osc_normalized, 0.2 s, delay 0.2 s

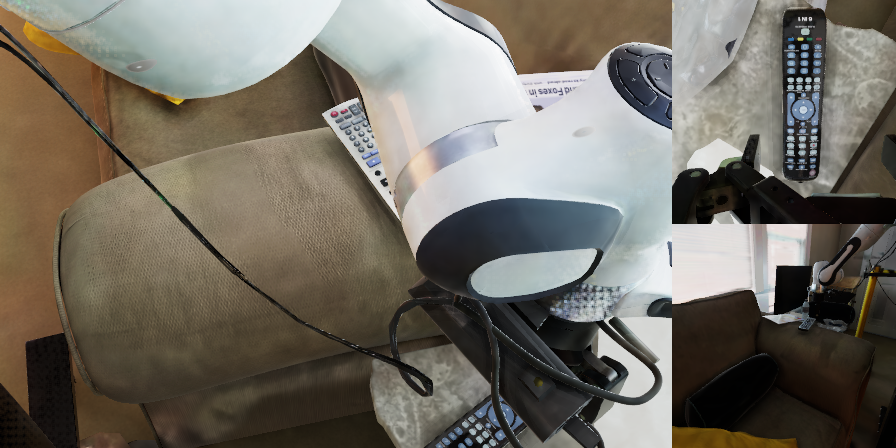R 629 -208 132, -4 0 -100, -36 93 1, 88. Camera 394 -432 748, 17 56 -81, 96 -29 0

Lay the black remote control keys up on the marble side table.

done
